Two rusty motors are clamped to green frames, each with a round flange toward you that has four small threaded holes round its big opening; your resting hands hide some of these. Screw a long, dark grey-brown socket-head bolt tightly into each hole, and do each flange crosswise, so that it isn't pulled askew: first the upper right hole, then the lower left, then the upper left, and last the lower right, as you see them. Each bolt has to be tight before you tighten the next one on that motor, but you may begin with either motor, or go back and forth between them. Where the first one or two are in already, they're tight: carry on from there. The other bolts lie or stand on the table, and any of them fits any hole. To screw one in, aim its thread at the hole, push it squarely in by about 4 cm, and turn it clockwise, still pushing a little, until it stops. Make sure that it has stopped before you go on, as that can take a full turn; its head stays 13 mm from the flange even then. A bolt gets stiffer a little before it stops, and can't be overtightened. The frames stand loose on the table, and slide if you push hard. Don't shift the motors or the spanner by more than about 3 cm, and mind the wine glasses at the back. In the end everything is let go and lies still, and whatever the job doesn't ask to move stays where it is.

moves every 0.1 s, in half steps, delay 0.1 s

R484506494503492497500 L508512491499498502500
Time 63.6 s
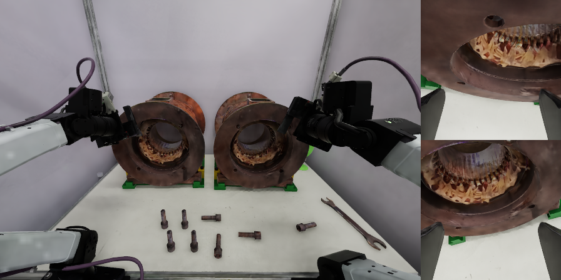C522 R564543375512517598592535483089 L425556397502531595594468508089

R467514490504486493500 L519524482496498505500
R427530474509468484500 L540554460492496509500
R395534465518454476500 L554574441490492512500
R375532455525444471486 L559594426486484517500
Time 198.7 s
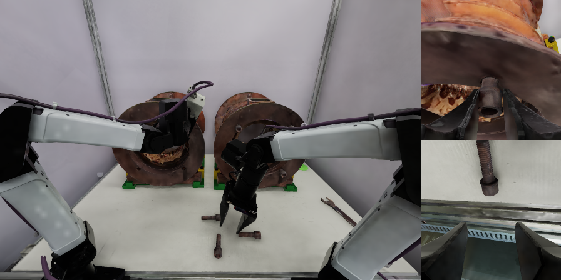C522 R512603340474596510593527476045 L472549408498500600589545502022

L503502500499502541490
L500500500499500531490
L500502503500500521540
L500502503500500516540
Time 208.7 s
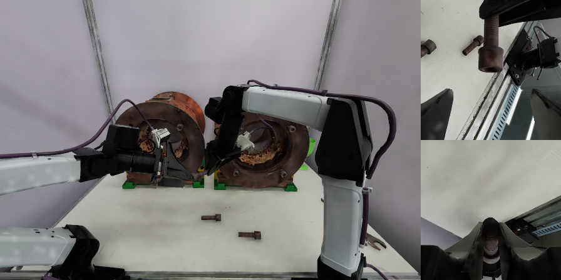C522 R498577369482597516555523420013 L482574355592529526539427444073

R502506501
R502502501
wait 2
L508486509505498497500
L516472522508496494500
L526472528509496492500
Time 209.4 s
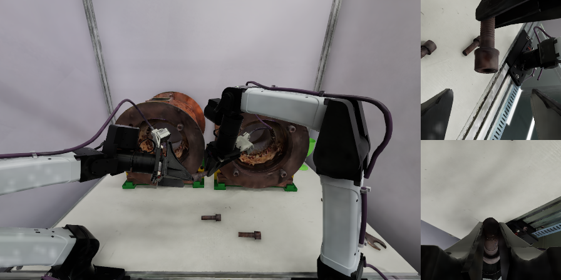C522 R498578369483597516555522420013 L482574356592529527539428443073

L535472530509496492500
L540472530508498491500
L542472531508498491500
L535470527508498491500
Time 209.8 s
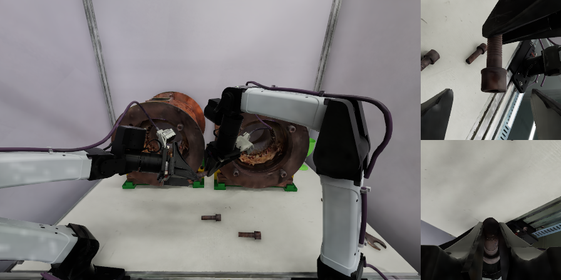C522 R498578369483597516555522420013 L486577359591530527540428444073

L528464522511500491500
L516474509507502492500
L507488501503504497500
L504488495
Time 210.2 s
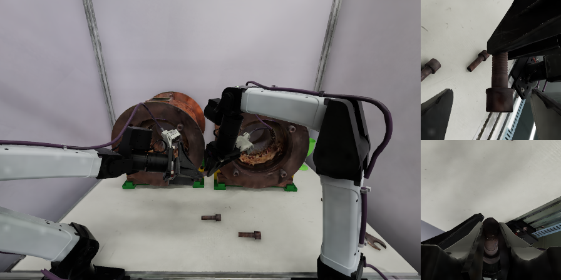C522 R498578369483597516555522420013 L489577362592529528540428444073

L504488495
L504488495
L504488495
L504488495501504498460
L504488495501504498460
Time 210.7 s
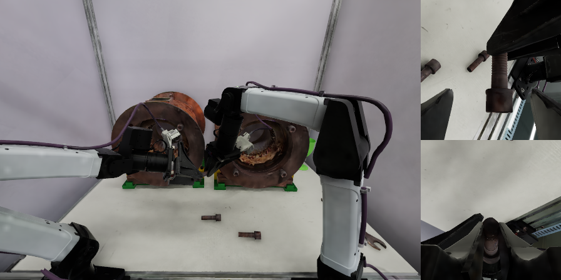C522 R498578369483597515555522420013 L489577362592529528540428443068

L504490495501504498460
L503490497501502498464
L501492498500502500469
R501498496 L500500500499498502479
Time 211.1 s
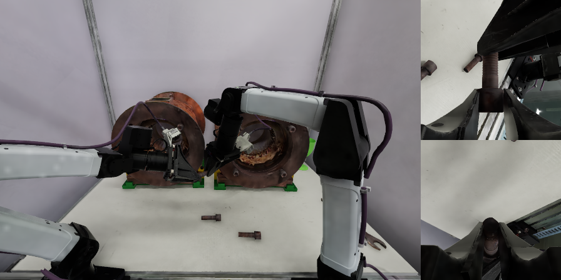C522 R498578369483597516555523420013 L490576361592527527538428442021

R501498496 L500500500499498502479
R501498496 L500500500499498502479
R503498497
hold
hold
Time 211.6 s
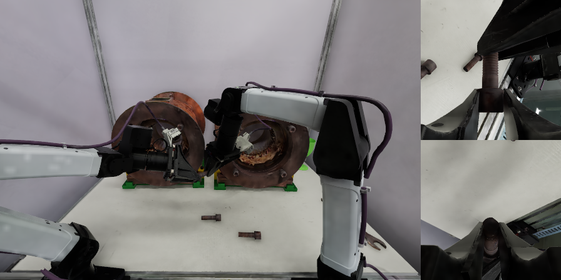C522 R498578369483597516555523420013 L490576361592528526538428443022

hold
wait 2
R500498500502500501538
R499498502502500501538
R499498502502498501533
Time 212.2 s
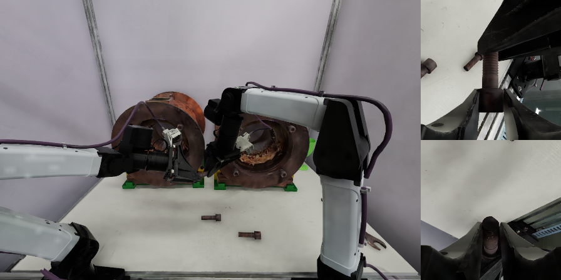C522 R498578369483597516555523420032 L490577361592529527540427444022

L502490501504502495490
L503486503505502494490
L503486503505504494490
L503486503505502494490
L503486500505504494490
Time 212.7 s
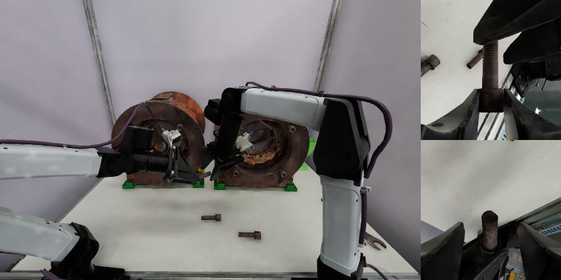C522 R498578369483597516555523420050 L489577361591531527541427445022

L504488498504504495490
L498492496
L495496493
R504492501 L486498488
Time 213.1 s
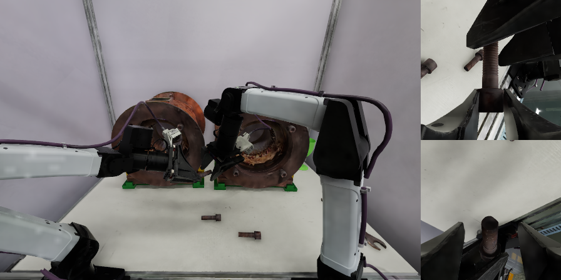C522 R498578369483597516556523420050 L490576361592529526539427443022

R510484501 L478500486
R525474498500496500500 L460510491498492499490
R541464496501492498500 L442526497492486501490
R565482480505468494500 L411554518479470497490
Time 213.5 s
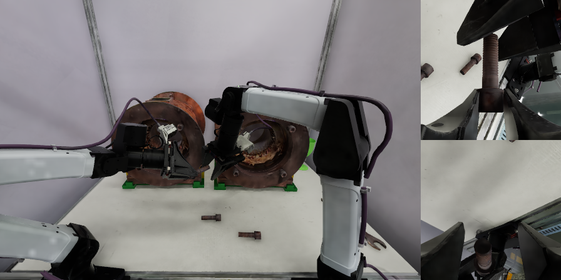C522 R499577370483597516557523421050 L487572360593523529536428440022

R581504462508446491500 L388566535471456494490
R588540444509418484500 L367578549465446485490
R585568439510400479500 L361578554465442480490
R565582453511386478494 L361572557467442474490
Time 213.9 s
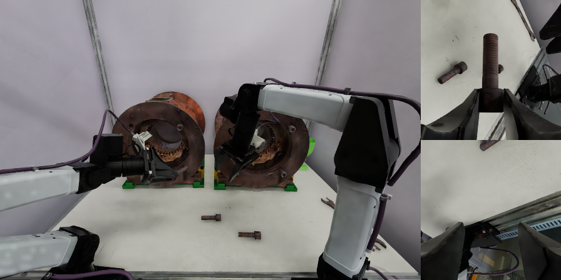C522 R512577363485598514574521436050 L468579369583522551546423457022

R550584464514378481494 L365564558471444469490
R535578478514374483500 L369558556478446465490
R528576480515372486500 L372554556483446464490
R520570486515372489500 L376554557486448464490
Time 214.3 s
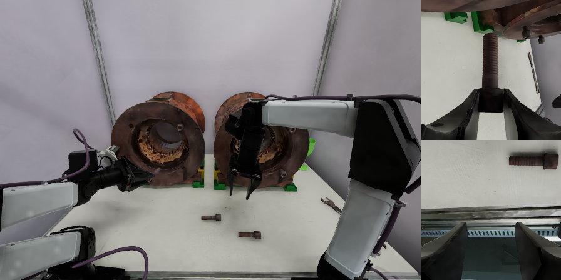C522 R521590356489599509598512486045 L444588380563519576546413484022

R514572483515370489500 L381544558492450467490
R505570485514370491500 L409524556501462474490
R501570487514370491500 L431510552507470482490
R497568492512370492500 L466490536511484494490
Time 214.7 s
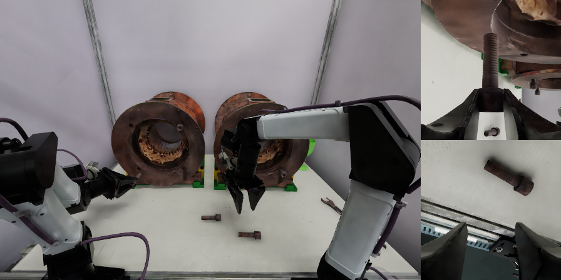C522 R524600351491599506590506544045 L425599390544519588531405505022

R497572495511372491500 L481486528510490498490
R494572498508376491500 L489486519506492500490
R493572499506380490500 L490494515503492500490
R493564502505400491500 L491502511498492499490
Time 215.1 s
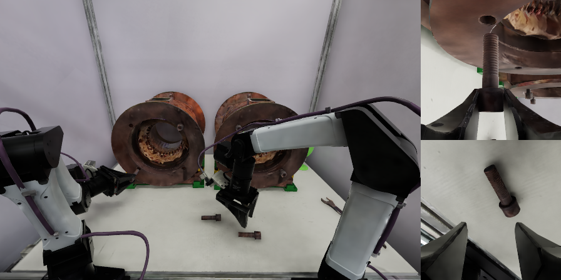C522 R524608348490599504549501587045 L423597393542514590530405500022

R493554502505420491500 L493506508497494497490
R496538505504450493500 L495508506495494496490
R496528505502470494500 L495510506493494496490
R499522502500484494500 L496508505494494498490
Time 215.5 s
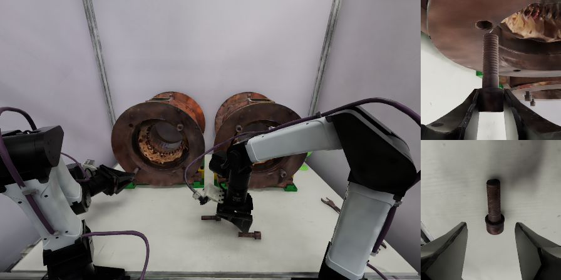C522 R524614348491600503515498599045 L422596394540513591530405500022

R501522496498492493500 L497506503496496499490
R502522494495496493500 L497506500
R504522493495496493500 L498506499
R504520493495498493500 L501504498
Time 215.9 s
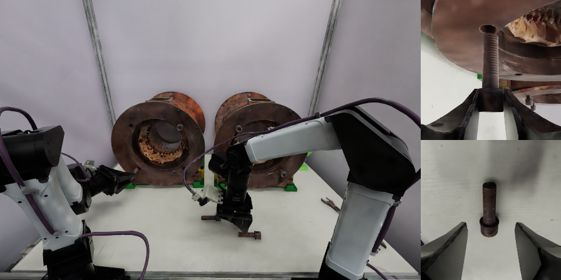C522 R523614349491600503511498599045 L422597394539513591530405501022

R502512494
R500504497
hold
hold
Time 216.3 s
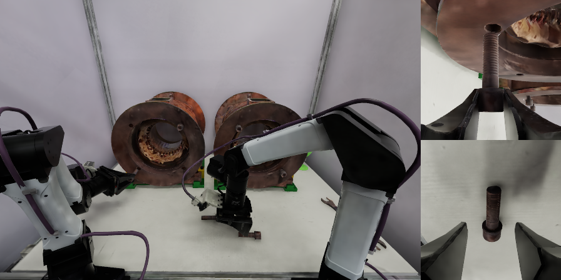C522 R524616348494600502509499600045 L422598394538515591529404503022

L500496500
L500496500
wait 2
L503498505
L506498508
L508500512
L504500514
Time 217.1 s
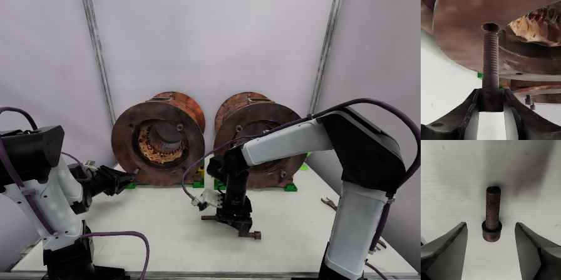C522 R524616348494600502509499600045 L423597395539514591530405502022

L499502513
L495502512
L495502509
L495502509
